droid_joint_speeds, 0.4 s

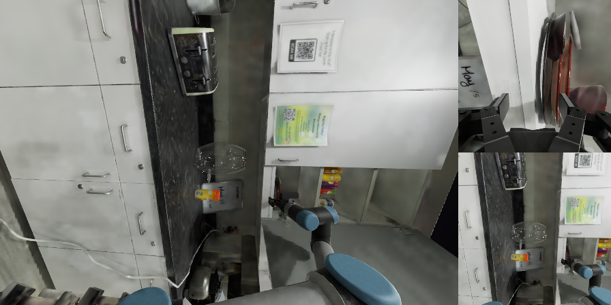R joints -222 -73 54 33 -267 91, 607 -390 536, 67 -69 -26, 18 -18 97, 62. Camera 184 462 326, 69 -72 -9, 7 -5 100

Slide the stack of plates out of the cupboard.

[0.00, -0.01, 0.05, -0.04, -0.01, 0.00, 0.27]
